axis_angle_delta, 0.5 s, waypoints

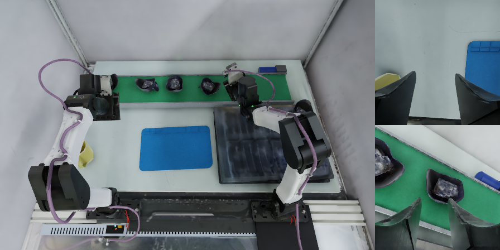R 496 -173 136, 93 16 -33, 29 -87 39, 37. L 315 326 174, 54 3 -84, 6 -100 0, 56. Camera -173 9 950, 50 2 -86, 1 -100 -2

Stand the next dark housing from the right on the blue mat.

right position: 1.3 1.8 -0.7; rotation: -0.08 -0.29 0.96 6.4; gripper: 3.6
left position: 0.0 0.0 0.0; rotation: 0.57 -0.01 0.82 0.6; gripper: 5.6
